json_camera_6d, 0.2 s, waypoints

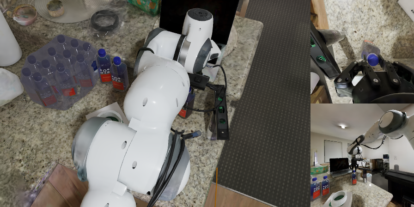R 120 -54 1086, -1 56 83, -92 -32 21, 38. Camera 1034, 0 -56 -83
{"arm": {"position": [0.120, -0.054, 1.086], "rotation": [-0.385, 0.760, -0.524, -0.923, -0.322, 0.211], "gripper": 0.038}}

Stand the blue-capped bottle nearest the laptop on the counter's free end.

{"arm": {"position": [0.118, -0.049, 1.084], "rotation": [-0.385, 0.760, -0.523, -0.923, -0.318, 0.218], "gripper": 0.064}}
